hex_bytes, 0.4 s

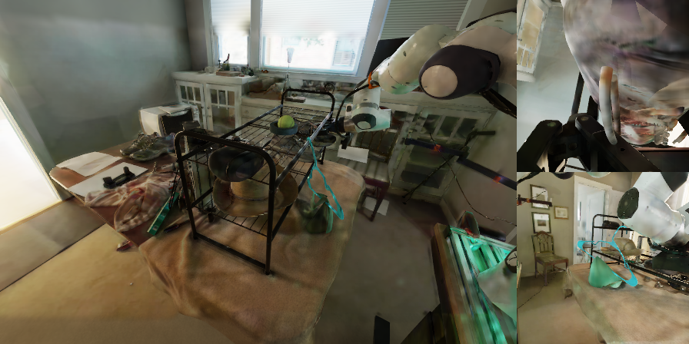R 294 349 1018, -73 35 59, -57 19 -80, 68. Camera 591, 1 52 85, 100 -2 0

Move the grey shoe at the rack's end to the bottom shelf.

7D68318E0800800800ACF
